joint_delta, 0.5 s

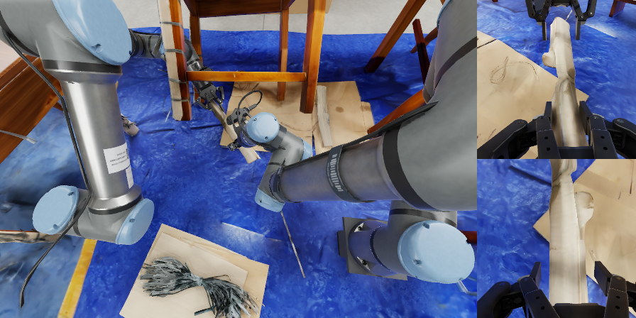R joints -18 -118 -130 -1 77 30, 347 19 123, 32 27 -91, 63 -78 0, 68. L joints -92 -135 -88 -94 57 152, 487 134 126, -63 -52 -58, -64 77 0, 36. Camera -12 -47 812, 37 9 -92, 11 -99 -5

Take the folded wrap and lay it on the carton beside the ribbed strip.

R499493502506500499457 L500500500500500500464
